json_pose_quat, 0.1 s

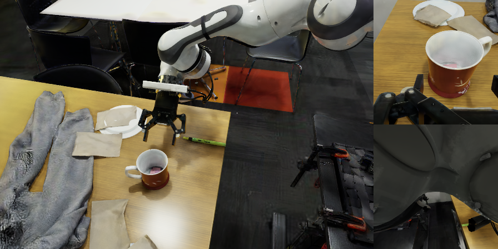R 675 -24 95, -6 87 -49, 100 6 0, 88. Camera 471 423 683, 17 -67 -72, -97 -25 0
{"arm": {"position": [0.675, -0.024, 0.095], "rotation": [0.368, -0.593, -0.628, -0.343], "gripper": 0.088}}

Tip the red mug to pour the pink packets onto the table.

{"arm": {"position": [0.676, -0.005, 0.074], "rotation": [0.362, -0.602, -0.622, -0.346]}}
